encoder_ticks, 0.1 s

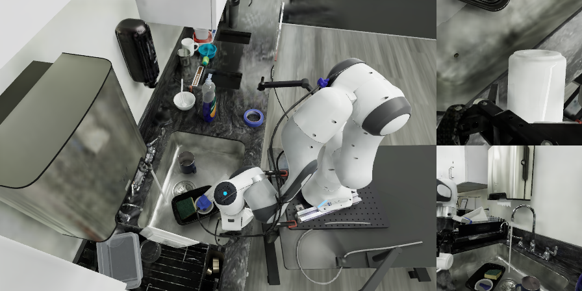R joints -3 4 22 -145 -11 134 -102, 380 111 61, -18 -18 -97, -75 -61 25, 88. Camera 469 470 1081, -1 -56 -83, -100 2 0
2010,2092,2302,396,1920,3576,887,88

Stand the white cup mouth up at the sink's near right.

2056,2063,2328,346,1724,3615,1108,88
